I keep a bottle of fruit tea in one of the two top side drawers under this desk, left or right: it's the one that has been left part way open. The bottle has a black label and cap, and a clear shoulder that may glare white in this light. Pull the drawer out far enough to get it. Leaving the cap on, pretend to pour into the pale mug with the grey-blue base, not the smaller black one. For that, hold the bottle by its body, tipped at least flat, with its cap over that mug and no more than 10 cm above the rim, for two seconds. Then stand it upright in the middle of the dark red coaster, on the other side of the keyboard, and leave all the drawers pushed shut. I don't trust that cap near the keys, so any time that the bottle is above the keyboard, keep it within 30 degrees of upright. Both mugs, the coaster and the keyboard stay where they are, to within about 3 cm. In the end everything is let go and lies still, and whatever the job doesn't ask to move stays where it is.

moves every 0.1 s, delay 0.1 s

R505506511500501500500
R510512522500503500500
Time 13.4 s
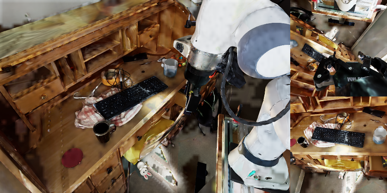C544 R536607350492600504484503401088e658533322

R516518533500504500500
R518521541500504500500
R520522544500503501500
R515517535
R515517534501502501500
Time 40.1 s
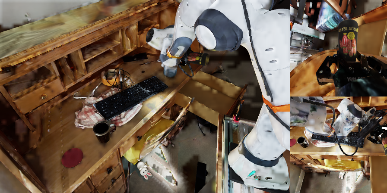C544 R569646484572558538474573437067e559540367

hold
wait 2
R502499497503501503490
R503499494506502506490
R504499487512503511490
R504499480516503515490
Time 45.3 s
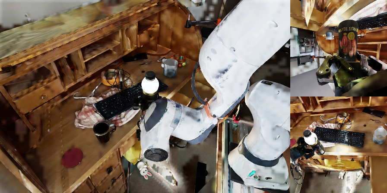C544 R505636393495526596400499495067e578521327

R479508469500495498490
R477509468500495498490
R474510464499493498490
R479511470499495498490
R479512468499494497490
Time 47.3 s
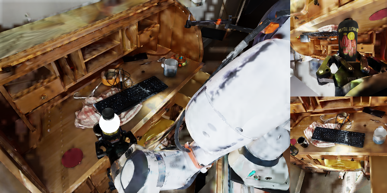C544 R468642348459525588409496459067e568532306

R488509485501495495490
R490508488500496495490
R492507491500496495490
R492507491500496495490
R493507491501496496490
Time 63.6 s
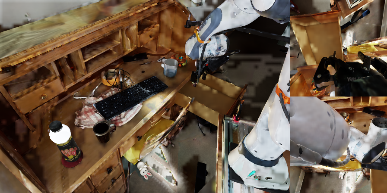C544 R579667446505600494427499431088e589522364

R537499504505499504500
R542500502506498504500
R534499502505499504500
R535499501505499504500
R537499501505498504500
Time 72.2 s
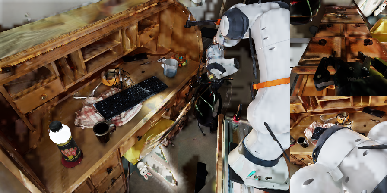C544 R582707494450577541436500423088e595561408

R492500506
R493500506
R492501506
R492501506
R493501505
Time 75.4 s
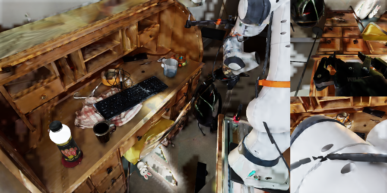C544 R597689482449576541436499423088e602543397

R501503502
R501503502
R501503502
R501503502
R501503502
R500502502
R500502502
R500501503
R500501503
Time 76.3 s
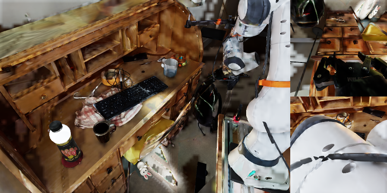C544 R597689482449576541436499423088e602543398

R500500502
hold
hold
hold
hold
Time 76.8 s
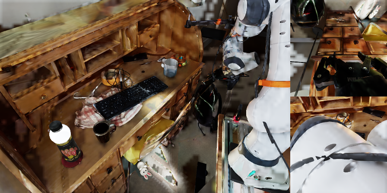C544 R597690482449576541436499423088e602544398

hold
hold
hold
hold
hold
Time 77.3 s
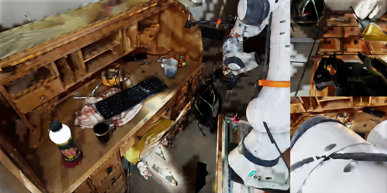C544 R597690482449576541436499423088e602544398

hold
hold
hold
hold
hold
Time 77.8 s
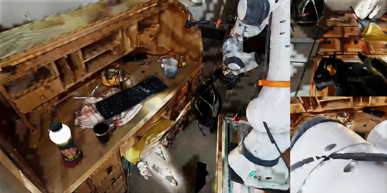C544 R597690482449576541436499423088e602544398

done
